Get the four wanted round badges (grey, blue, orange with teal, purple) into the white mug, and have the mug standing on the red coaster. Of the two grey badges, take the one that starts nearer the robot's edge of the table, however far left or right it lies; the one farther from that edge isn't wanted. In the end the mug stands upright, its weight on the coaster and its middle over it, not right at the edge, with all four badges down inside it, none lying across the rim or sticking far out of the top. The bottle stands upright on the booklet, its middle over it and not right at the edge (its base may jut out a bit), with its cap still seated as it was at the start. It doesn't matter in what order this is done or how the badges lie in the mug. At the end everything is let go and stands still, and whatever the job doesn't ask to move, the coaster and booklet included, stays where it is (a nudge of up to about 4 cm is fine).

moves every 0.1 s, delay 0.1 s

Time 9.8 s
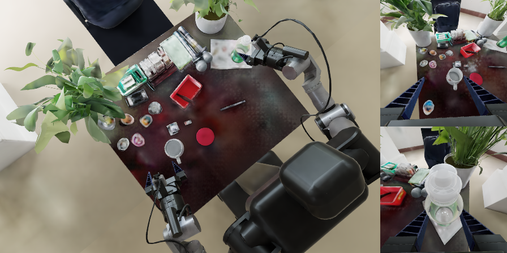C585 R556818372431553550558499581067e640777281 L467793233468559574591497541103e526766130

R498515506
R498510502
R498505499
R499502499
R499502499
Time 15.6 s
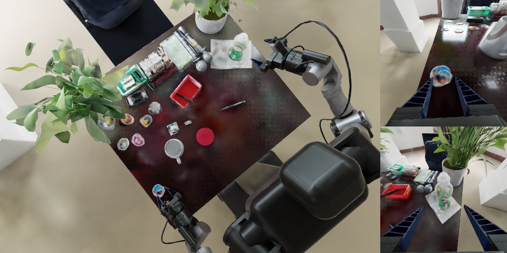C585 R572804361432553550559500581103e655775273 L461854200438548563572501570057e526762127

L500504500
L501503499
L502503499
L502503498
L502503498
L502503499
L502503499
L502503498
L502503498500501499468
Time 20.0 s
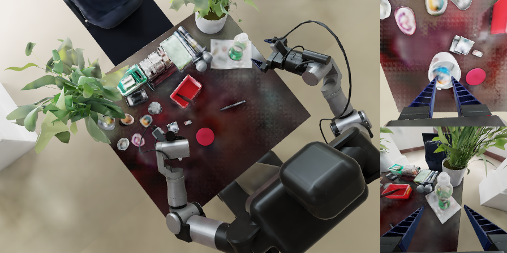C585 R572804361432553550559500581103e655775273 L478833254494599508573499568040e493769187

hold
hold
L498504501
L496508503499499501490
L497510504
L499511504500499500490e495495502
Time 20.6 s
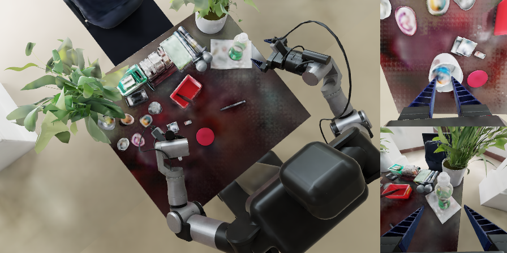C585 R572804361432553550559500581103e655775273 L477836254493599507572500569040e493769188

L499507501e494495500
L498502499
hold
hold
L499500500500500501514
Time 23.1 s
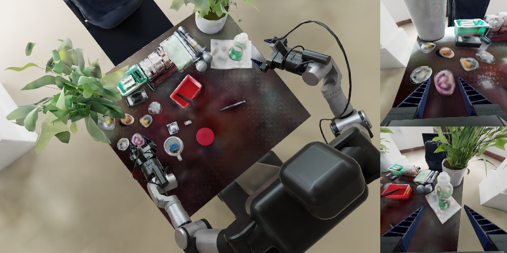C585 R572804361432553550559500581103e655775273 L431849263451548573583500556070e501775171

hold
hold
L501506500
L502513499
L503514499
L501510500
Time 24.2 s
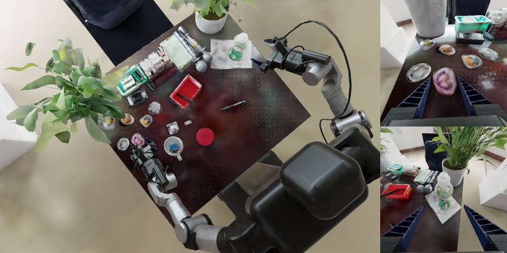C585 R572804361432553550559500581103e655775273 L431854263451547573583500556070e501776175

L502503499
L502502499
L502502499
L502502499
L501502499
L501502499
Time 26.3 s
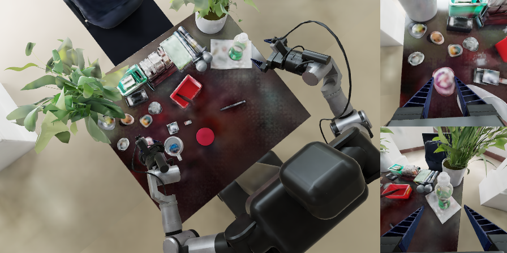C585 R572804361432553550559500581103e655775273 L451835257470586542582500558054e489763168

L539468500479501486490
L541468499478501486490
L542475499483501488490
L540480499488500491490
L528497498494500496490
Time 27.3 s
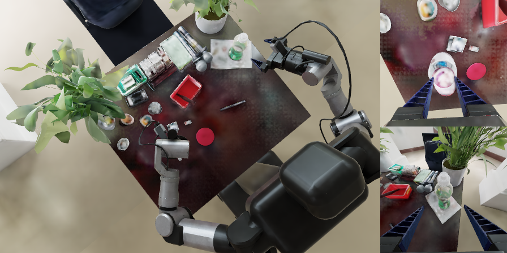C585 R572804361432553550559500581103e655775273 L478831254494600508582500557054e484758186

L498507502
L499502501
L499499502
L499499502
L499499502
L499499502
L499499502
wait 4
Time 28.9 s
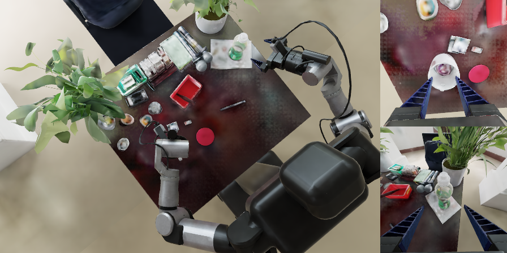C585 R572804361432553550559500581103e655775273 L477833255494599508582500557060e483757186

hold
hold
L490486499503499502504
L480472499506498504500
L456485498513494510500
L440505498519491515500
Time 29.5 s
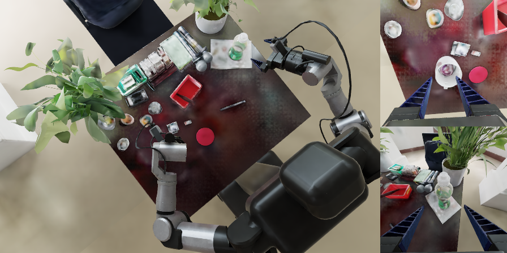C585 R572804361432553550559500581103e655775273 L468826256486597520580500560063e483756180

L437519492520490517500
L442521495521490517500
L445525494519490518496
L445527494518489519500
L445532495517490518500
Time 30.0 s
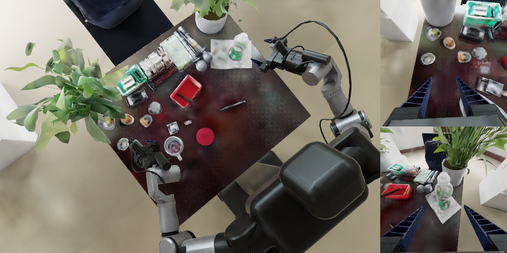C585 R572804361432553550559500581103e655775273 L435835256448572547568500574060e491764167

L442535494517490519500
L453534494512491514500e539537538
L465534495507493509500e532527552
L481519497504496504500
L496510495501497499500
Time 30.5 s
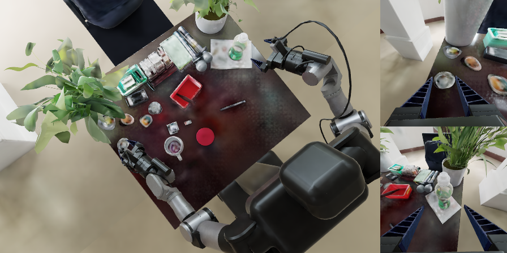C585 R572804361432553550559500581103e655775273 L414848256429547552559500581060e505779178

L499502497
hold
hold
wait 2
L501507500
L502515499
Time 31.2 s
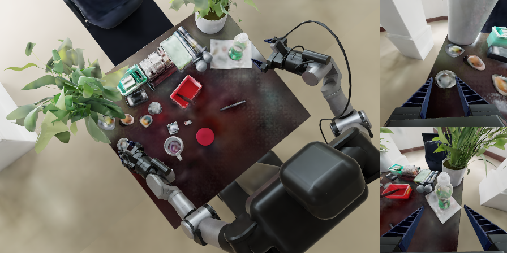C585 R572804361432553550559500581103e655775273 L413849255428547551558500581060e507779182

L502515498
L500511498
L499507499
L500507500
L500505499
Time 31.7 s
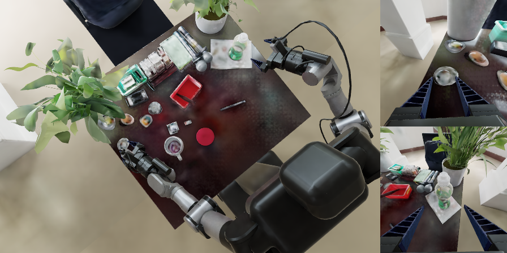C585 R572804361432553550559500581103e655775273 L414853255428547551558500581060e509780188

L501503499
L502503498
L501503498
L501503498
L501503498
L502503499
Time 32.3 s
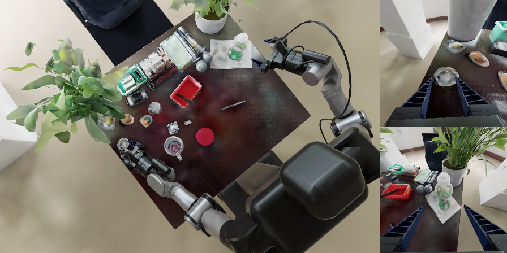C585 R572804361432553550559500581103e655775273 L413854255428547551558500581060e509780189

L502503499
L502503498500500499467
L501502498500500499467
L502502499499500500480
L502502500499500500486
L502502499500500500486
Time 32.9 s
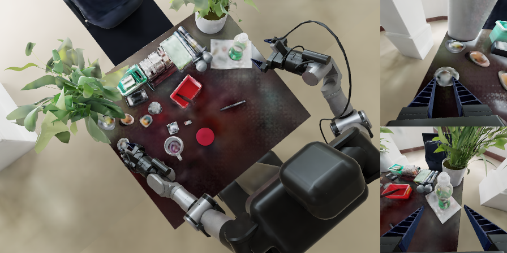C585 R572804361432553550559500581103e655775273 L413854255428547551558500581042e508779187

L502502499500500500486
L504491499499500498490
L507480499497500497490
L520468504493503494490
L528477510494504492490
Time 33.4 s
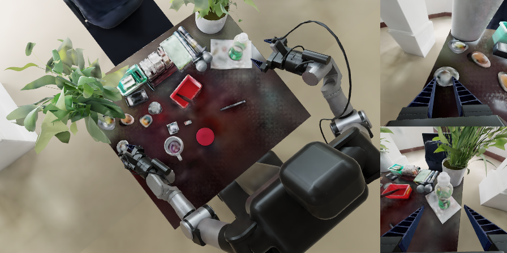C585 R572804361432553550559500581103e655775273 L416848252430555546555499584042e503776178

L538475510492504489490
L547471505488502482490
L551462509486503480490
L551465511486503480490
L550468510486502480490
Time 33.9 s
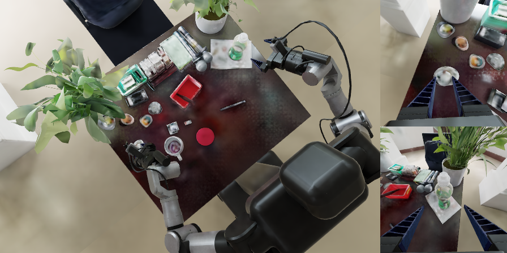C585 R572804361432553550559500581103e655775273 L441837253455584531557500582042e490766172

L550469507486502480490
L551469507486502479490
L553474507487501481490e496493537
L552478508489500484490e499495534
L542491506495500492490
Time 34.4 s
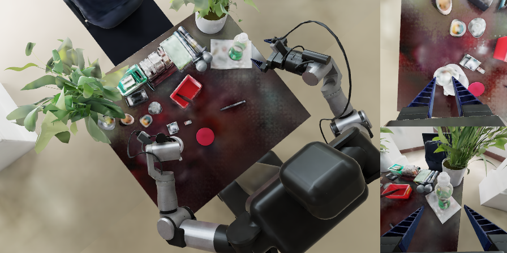C585 R572804361432553550559500581103e655775273 L470825254491599506558501582042e485760185

L528499505
L516511502
L505517503e497497498
L499519501e495494498
L497517501
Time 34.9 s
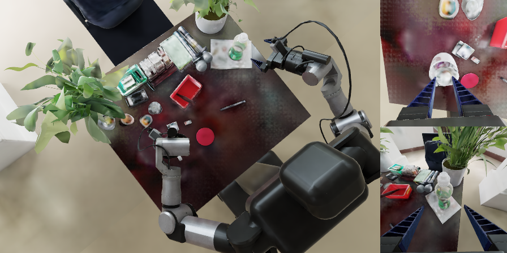C585 R572804361432553550559500581103e655775273 L477832254492600505558501581042e486761188

L499515502
L500514502
L499507502
L499501502
L498499503
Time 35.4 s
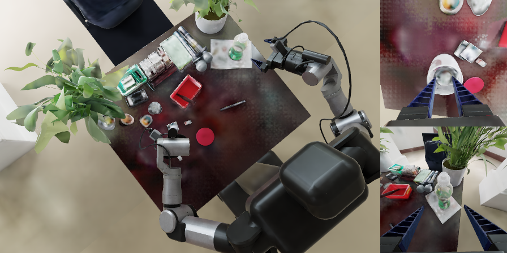C585 R572804361432553550559500581103e655775273 L477837254492600505558501582042e487762188

L498499503
L499498502
L499498502
L499498502
L499499501
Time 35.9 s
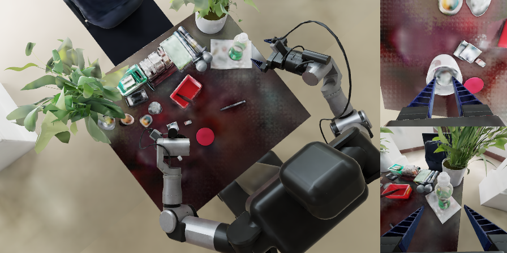C585 R572804361432553550559500581103e655775273 L477837255491599506558500581042e487762188

hold
hold
hold
L500500501500500500514
L500500500500500500506
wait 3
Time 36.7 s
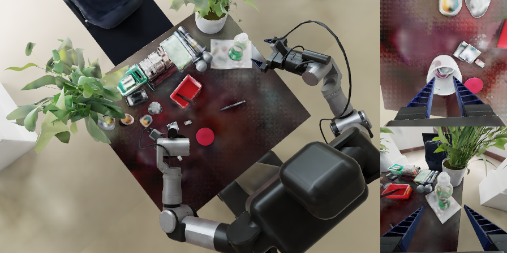C585 R572804361432553550559500581103e655775273 L477837255491599506558500581047e487762188

hold
L500488500
L500476500
L502471500500500500505
L506474497500500500505
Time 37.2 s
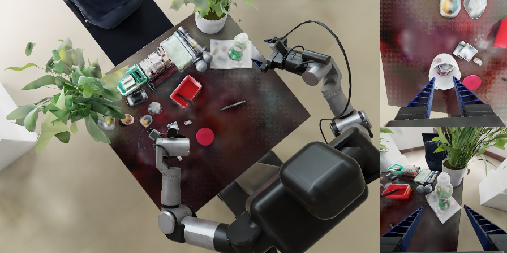C585 R572804361432553550559500581103e655775273 L477830254492600505558501581049e485760188

L505485498501500500540e492489496
L501494500501500500540e494491498
L499499500500501500538
L500499501500500500520
L500499501500500500508
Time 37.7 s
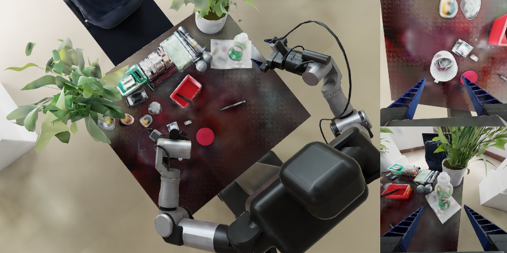C585 R572804361432553550559500581103e655775273 L479826254492600506558500581102e483758187

hold
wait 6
L499513501
L498526502
L498530500
L498526500
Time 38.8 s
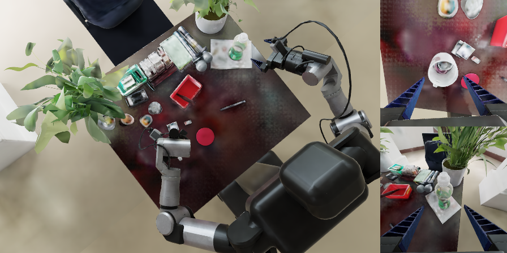C585 R572804361432553550559500581103e655775273 L478834255492599506559500581102e485759187

L498520500
L499516500
L499509500500499500460
L500504499500500500460
L499501500500500500460
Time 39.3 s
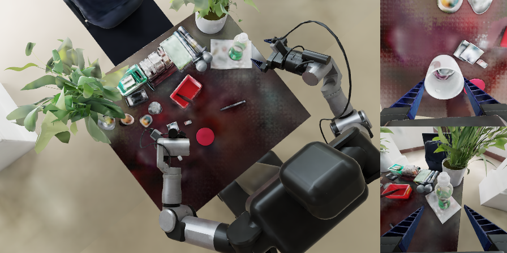C585 R572804361432553550559500581103e655775273 L478840255492600506558500581090e486761188

L499501500500500500460
L499501500500500500460
hold
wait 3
L504490501
L507480502
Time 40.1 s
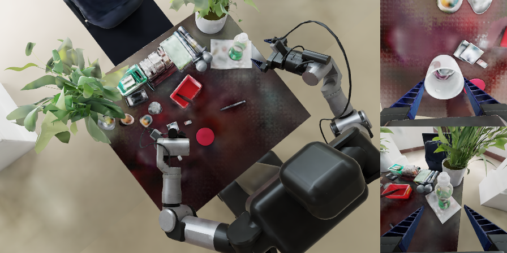C585 R572804361432553550559500581103e655775273 L478839254492600505558501581090e487762189

L527478511
L545482517
L559489520
L556493519
L556500519e512503527
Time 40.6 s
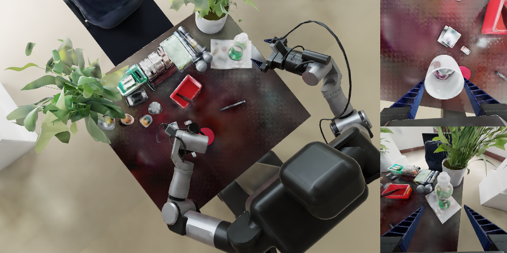C585 R572804361432553550559500581103e655775273 L500832261492600505558501582090e490764196

L556506518e514502528
L537512512
L520516507
L504515502
L503511501e497496503
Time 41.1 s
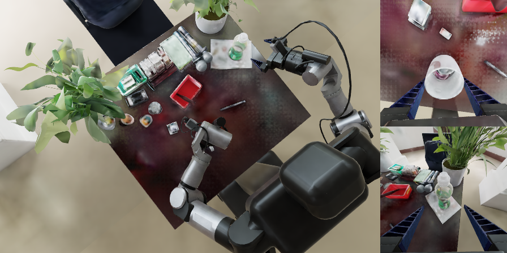C585 R572804361432553550559500581103e655775273 L517838266492600505559500581090e496766204

L499505501e495494502
L497500501
L498500501
L498500501
L498500501
L498500501
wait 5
L499500500500499501515
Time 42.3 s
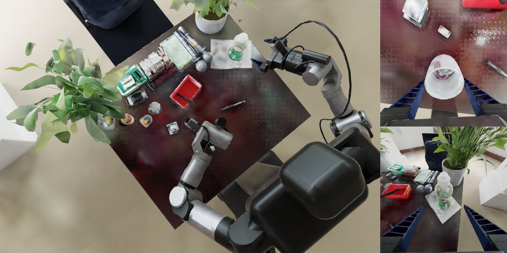C585 R572804361432553550559500581103e655775273 L517839266492600506559500581090e495765204

L499500500500499501515
L501500499500500500513
L503500499
L502500499
L502500499
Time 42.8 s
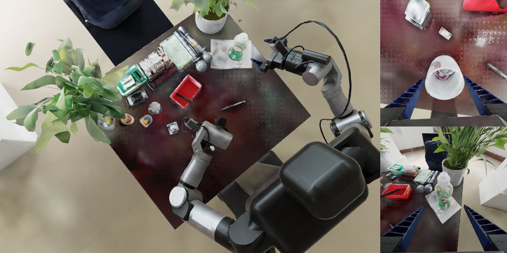C585 R572804361432553550559500581103e655775273 L516839266491599506558500581102e495765205

hold
L502484498
L503467498
L487460506504503503500
L473463509506505507500e476472500
L452482513509506511496e474472490
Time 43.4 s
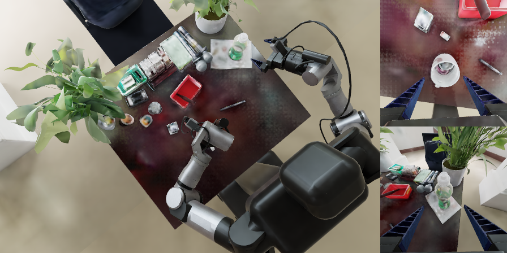C585 R572804361432553550559500581103e655775273 L512826266488599509560501580102e491761203

L440498519512509514500
L434509516513509516482
L436513515514510516483
L438518513515510515475
L438520514516510515483
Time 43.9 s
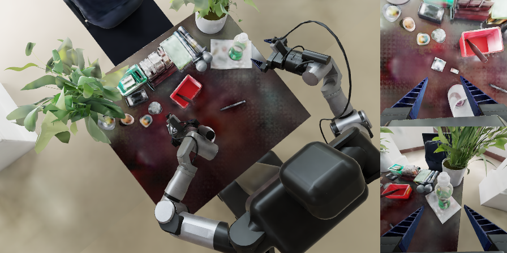C585 R572804361432553550559500581103e655775273 L479828278466585539574499567077e483755192

L438523512516510514487
L438525512516510513494e509518474
L439530510515509512500e516525485
L441534509515507510500
L456533504510504507500
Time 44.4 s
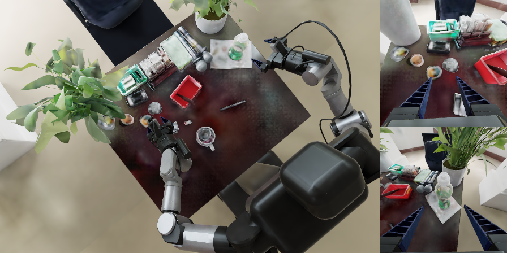C585 R572804361432553550559500581103e655775273 L452839286459561568585499552064e486761182

L470533499506502504500
L485518500503501502500
L492508494
L497499499
hold
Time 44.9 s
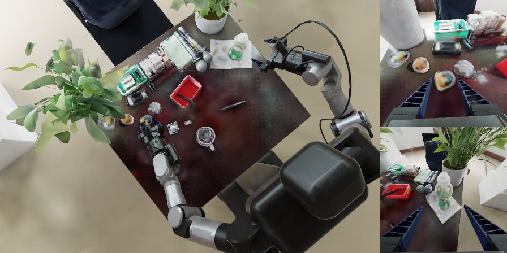C585 R572804361432553550559500581103e655775273 L442849287459554574587500549064e495771187

hold
L500506500
L500513499
L500515497
L498511496
L499508498
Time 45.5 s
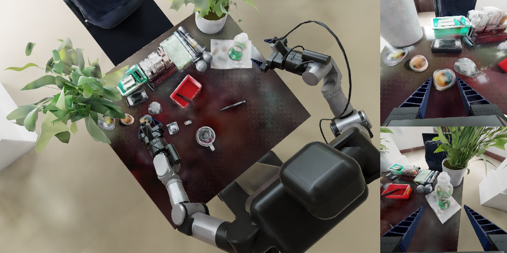C585 R572804361432553550559500581103e655775273 L442853287459553574587500549064e498773190

L500507499
L500504499
L500503499
L500503498
L501502498
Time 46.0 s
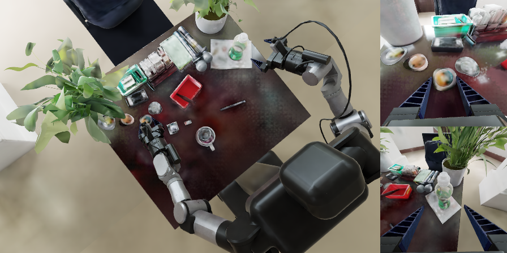C585 R572804361432553550559500581103e655775273 L442854287458553574587500549064e500774192

L501502498
L501503498
L501502498
L501502498
L501502498
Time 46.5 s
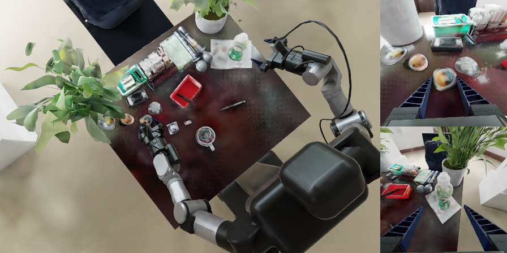C585 R572804361432553550559500581103e655775273 L442854287458553574587500549064e500774192

L500502499500500499468
L500502499500500499468
L503502500500500500480
L504502500500500500485
L503502500500500499485
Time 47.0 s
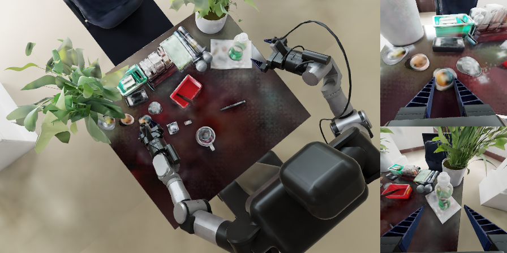C585 R572804361432553550559500581103e655775273 L441854287458553574587500550047e499773191

L503502500500501499485
L506491499498501499490
L510479498497500498490
L531468496491502496490
L552463496486503492490
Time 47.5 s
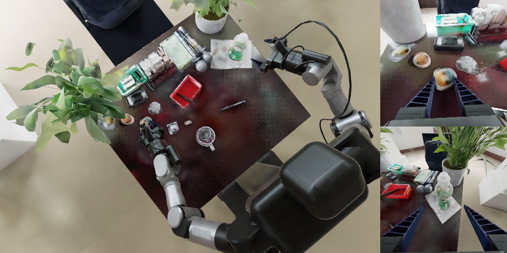C585 R572804361432553550559500581103e655775273 L445848283458560568585499552047e491765187

L565464493482504490490
L566466492480503489490
L565467492479503488490
L562467492479503488490e494480525
L560469491480502489490e501490528
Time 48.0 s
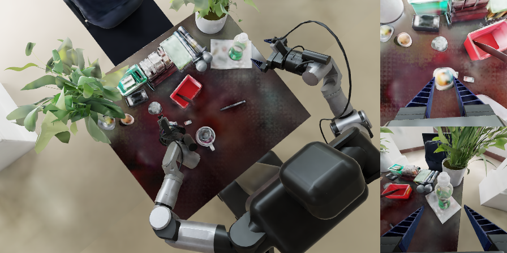C585 R572804361432553550559500581103e655775273 L475835276475587542586500551047e478746190

L562471491481501488490
L561474491483502490490
L560477491485501491490
L552486492491501494490
L541492495497501498490
